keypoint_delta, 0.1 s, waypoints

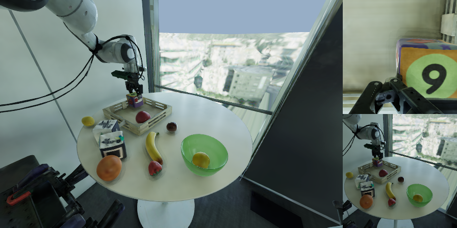R -234 302 738, -1 100 -1, -82 0 58, 69. Camera 377, 2 50 87, 100 -3 0

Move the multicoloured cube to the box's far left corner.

R505508499470500527535501478
